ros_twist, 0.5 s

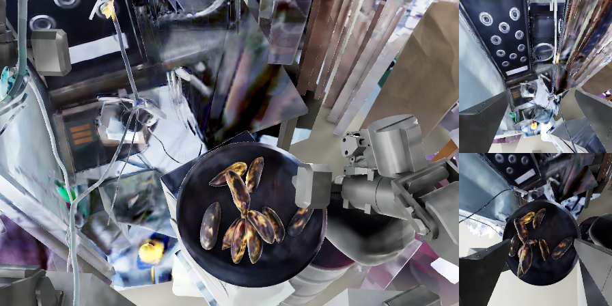R 202 -159 178, 43 49 -75, 21 -87 -45, 86. L 356 317 307, 80 3 -60, 3 -100 0, 86. Camera -81 -28 810, 46 3 -89, 6 -100 0

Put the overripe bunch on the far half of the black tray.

right_twist: {linear: {x: -0.114, y: 0.028, z: -0.068}, angular: {x: 0.12, y: 0.34, z: 0.14}}
right_gripper: {position: 0.086}
left_twist: {linear: {x: 0.000, y: 0.000, z: -0.001}, angular: {x: 0.00, y: 0.00, z: 0.00}}
left_gripper: {position: 0.086}
